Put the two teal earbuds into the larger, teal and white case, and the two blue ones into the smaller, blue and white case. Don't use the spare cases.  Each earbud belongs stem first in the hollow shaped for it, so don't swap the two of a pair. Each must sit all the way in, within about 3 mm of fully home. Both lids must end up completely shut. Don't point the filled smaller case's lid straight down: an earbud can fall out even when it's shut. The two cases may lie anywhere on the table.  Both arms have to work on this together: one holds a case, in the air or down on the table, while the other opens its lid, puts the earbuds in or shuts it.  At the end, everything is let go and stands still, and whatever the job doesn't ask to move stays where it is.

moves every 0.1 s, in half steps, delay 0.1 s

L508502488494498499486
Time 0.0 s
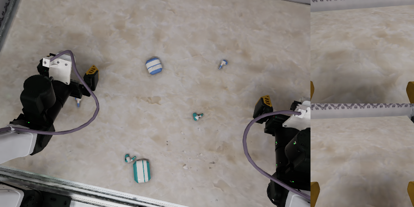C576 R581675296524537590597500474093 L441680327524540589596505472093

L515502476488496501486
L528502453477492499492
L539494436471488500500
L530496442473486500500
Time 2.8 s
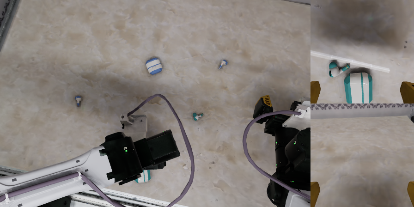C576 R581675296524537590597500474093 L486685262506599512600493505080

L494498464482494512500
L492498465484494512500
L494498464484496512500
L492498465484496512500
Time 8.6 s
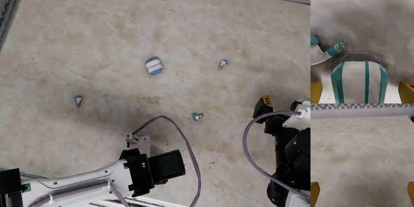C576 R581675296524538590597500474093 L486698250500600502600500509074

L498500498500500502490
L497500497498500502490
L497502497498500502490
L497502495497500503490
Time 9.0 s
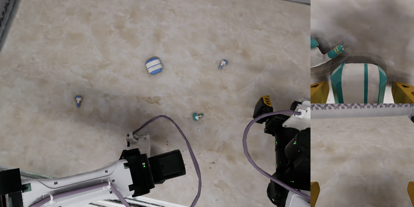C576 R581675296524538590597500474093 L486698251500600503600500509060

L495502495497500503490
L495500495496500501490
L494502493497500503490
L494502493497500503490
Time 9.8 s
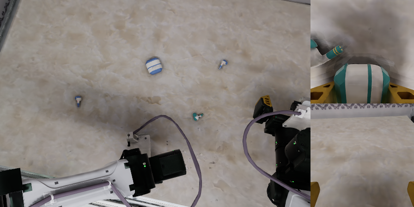C576 R581675296524538590597500474093 L486698251500600503600500509041

L494492493496500501495
L494484493496500501505
L507470505496492501500
L520456516496486501500
L547452535497474497500
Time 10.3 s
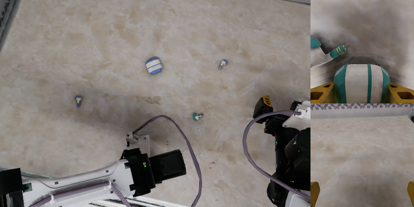C576 R581675296524538590597500474093 L486698251497600503599502510041

L571454552498464492500
L562464548498466492500
L558470549499462494500
L558470549497458495500
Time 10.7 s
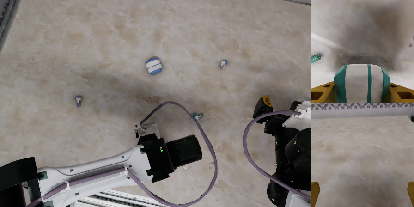C576 R581675296524538590597500474093 L494694258497600502597502524041

L555470543499462494500
L558470547498458492500
L558470547499454494500
L558476547499452494500
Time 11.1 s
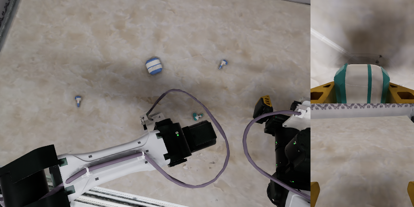C576 R581675296524538590597500474093 L503694265497600502591502541041

L550480542499456494500
L528488525497468495500
L518494515497478495500
L510498508497486495500
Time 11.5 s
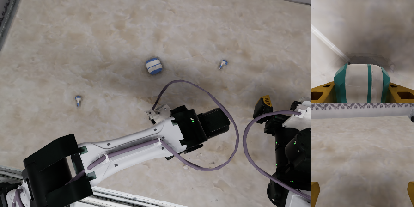C576 R581675296524538590597500474093 L509694271497600502582502557041

L512500508499490494500
R496500501497496497460 L514502507498494492500
R494502499492494493460 L514504507498496492500
R484504500484484485468 L516502507500496490500
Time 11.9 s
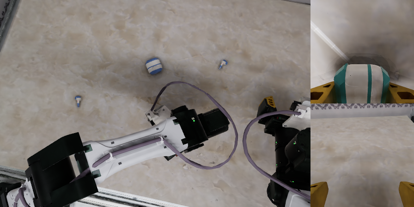C576 R581676296524538589597500474065 L508697271495600501580503559041

R477502499479476480489 L516502509500496490500
R468494503476468475494 L516500509500496490500
R463486510475462471500 L518496508499496488500
R457486512473460469500 L518496508499496488500
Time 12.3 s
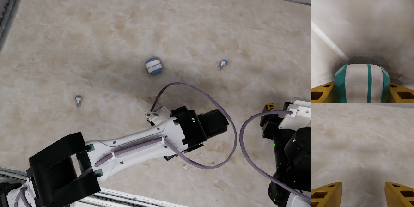C576 R579679294520547586598489483044 L508698270494600501580504560041

R456494506471458470500 L518494508500496490500
R455500500468458468500 L518494508500496490540
R454500498468458468500 L518494508500496490540
R455498500468458468500 L521494510501496487534
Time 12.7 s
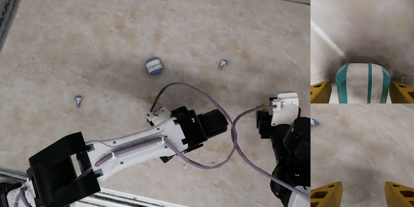C576 R574680295513558580596474504044 L508698270494600501580504560068

R455494500469458470500 L516496509500498490512
R456494497469460470500 L510490506499498494507
R458498495467460471500 L507484503
R459506491464460469500 L504470499
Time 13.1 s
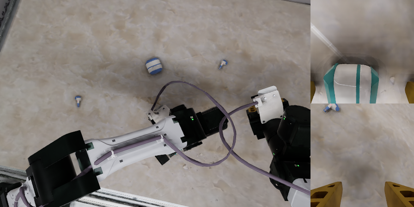C576 R568680295507568573589463527044 L510698272498600501579501561091

R463510490462462467500 L504458499
R464518487460464468500 L504444499
R466522483460466466500 L502432498
R469522480459466464500 L483422496502504498500
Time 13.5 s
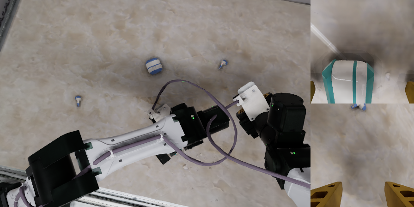C576 R561680296503578563576457550043 L511696272499600501579500561091

R471520480459466464500 L463414492502506498500
R476516483464470465500 L439404491503512497500
R480514482466472469500 L422402491503516495500
R484514481469476472500 L416410492503520497500
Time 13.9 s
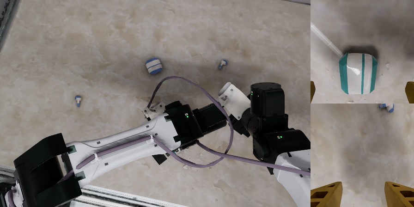C576 R554681295505586551559457568043 L507689272500600502579499561091

R484512481469478472500 L414420490503522497500
R484510483472478474500 L414428490505526497500
R482510484472476474500 L410430489505526497500
R484510481469478472500 L410430491505528497500
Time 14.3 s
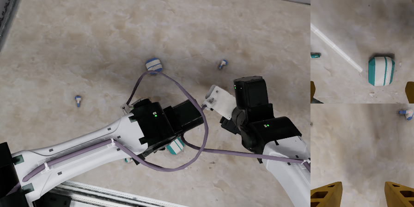C576 R550683294508590542545459579043 L494680271502600503583496556091

R482510482469478472500 L410432493507528496500
R481510480469478472500 L406438492507530496500
R480510476469476472500 L404442493505530497500
R482510475467476471500 L402444493506530499500
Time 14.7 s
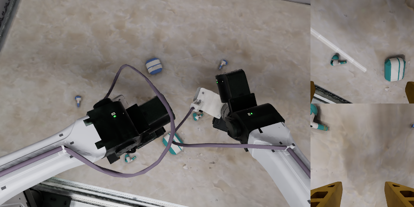C576 R545683294513593534531464588043 L481672271506600506587492548091

R484510475469476470500 L412450493506530499500
R478510474466474467500 L426460488506528499500
R473510469463470463500 L436466488504526499500
R464510469459468462500 L456474487502520500500
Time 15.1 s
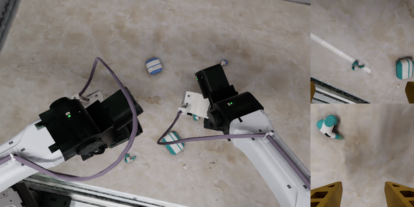C576 R539684294519595526516471594043 L469667272508599508591489541091

R467510464459468462500 L473478488502516500500
R487508462464478467500 L485482487500514500500
R498506462468482468500 L489484486500512500500
R502502463471484472500 L489484488500510500500
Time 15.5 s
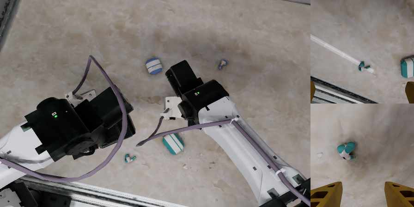C576 R530686293527595518499482598043 L466666272508599508592489537091

R497502470474484473500 L489484488502508500500
R497502470474486475500 L492484490502506500500
R501502469476488477500 L494488493
R510500471479490478500 L497496497
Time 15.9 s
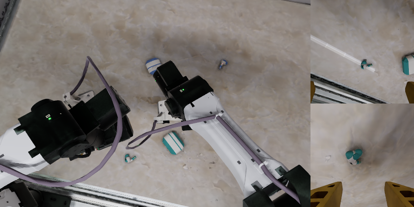C576 R527686292532594514492488599043 L465664271509599508593489535091

R510500471479490480500
R506500474481490480500
R503502475481490478500
R506502474481492480500
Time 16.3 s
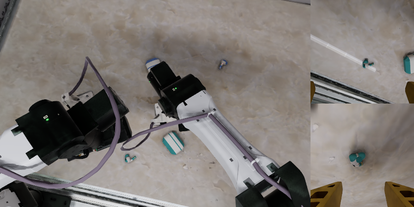C576 R525687292534593512488492599043 L465664271508599508594489534091

R513500475482494482500
R521498475484496483500
R521498477486496485500
R520498479486496485500
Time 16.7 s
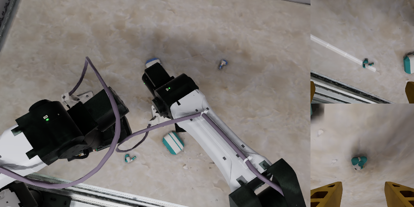C576 R523687291536593511486494599043 L465664271508599508594489534091

R520498479486496485500
R518498480487498487500
R514500480490498490500
R511498485492498493500
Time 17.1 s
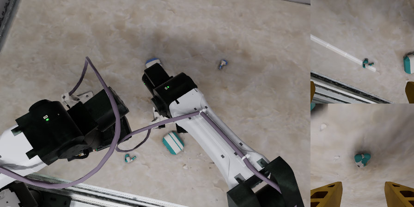C576 R525687290540591508485498599043 L465664271508599508594489534091

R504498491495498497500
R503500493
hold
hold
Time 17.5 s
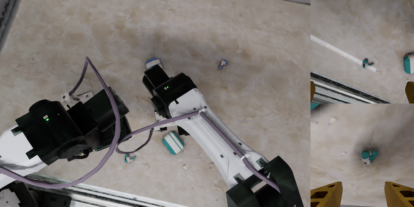C576 R526687288542591506484501599043 L465664271508599508594489534091

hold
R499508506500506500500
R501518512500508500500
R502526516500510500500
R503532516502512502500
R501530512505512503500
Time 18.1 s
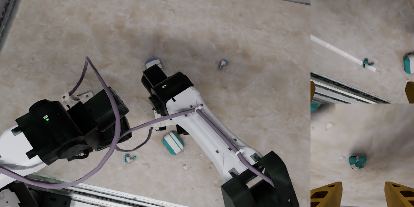C576 R526689289543590504484503599043 L465664271508599508594489534091

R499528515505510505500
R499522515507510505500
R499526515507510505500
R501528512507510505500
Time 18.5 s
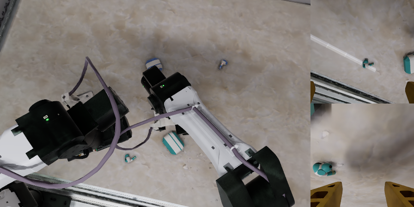C576 R526692289544590503485504599043 L465664271508599508594489534091

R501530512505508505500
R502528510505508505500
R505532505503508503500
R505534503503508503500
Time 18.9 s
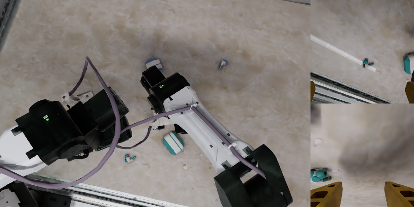C576 R525694290543590504486502599043 L465664271508599508594489534091

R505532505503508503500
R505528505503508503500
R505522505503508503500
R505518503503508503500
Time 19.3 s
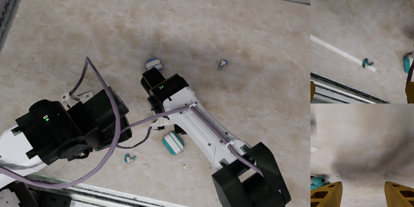C576 R525696290543590504486503599043 L465664271509599508593489534091

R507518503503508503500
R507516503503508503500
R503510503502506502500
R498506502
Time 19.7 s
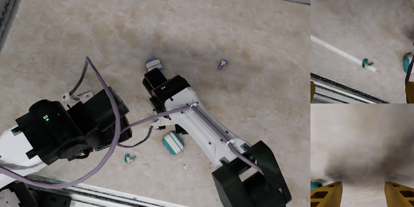C576 R526697290543590504488501599043 L465664271509599508593489534091

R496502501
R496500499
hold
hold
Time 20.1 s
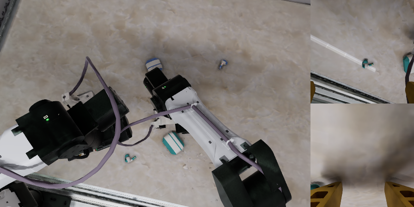C576 R526698291543590504490501599043 L465664271509599508593489534091

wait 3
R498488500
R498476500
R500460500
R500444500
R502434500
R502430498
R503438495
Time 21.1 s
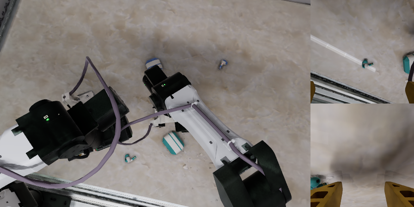C576 R526695291543590504490501599043 L465664271509599508593489534091

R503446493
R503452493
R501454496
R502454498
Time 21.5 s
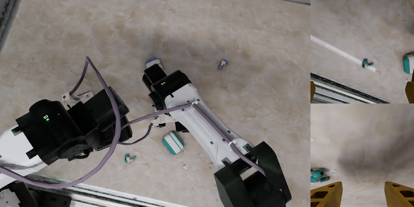C576 R526694291544590502490503599043 L465664271509599508593489534091

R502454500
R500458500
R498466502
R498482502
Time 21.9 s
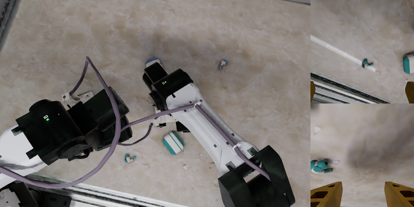C576 R526689290543590503490501599043 L465664271509599508593489534091

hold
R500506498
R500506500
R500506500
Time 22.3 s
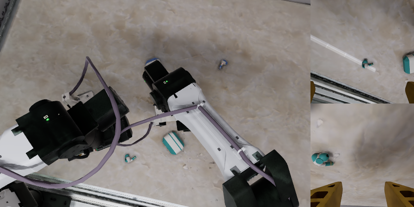C576 R526687291543590504490500599043 L465664271509599508593489534091

R500506500
R500506500
R500506500
R500506500
R500506500
R500506500
R500506492500490500500
R502506483500480500500
R504506472500468500500
R500496471505458503500
R491486477509450504500
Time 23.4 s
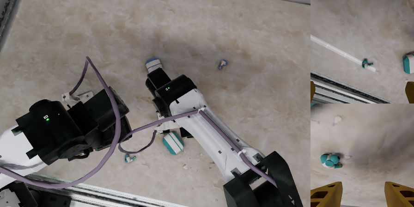C576 R528690286544590503482506598043 L465664271509599508593489534091

R490486484511448506500
R491490498511460504500
R496494501511464502500
R495494503511468502500
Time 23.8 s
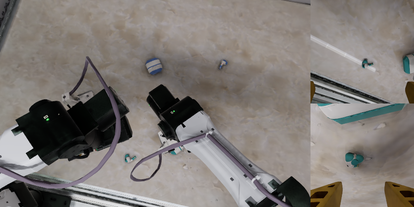C576 R528689280539591511461505592043 L465664271509599508593489534091

R499494496510468500500
R498490498510472500500
R496490501512474499500
R498492500512474499500
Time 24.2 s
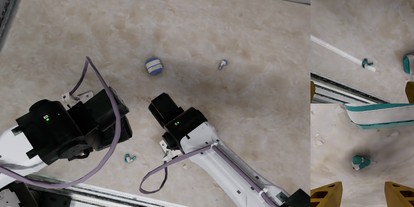C576 R528689278536592516450505586043 L465664271509599508593489534091

R500492498510474500500
R501492504510480500500
R498490511512486499500
R497492513512492499500
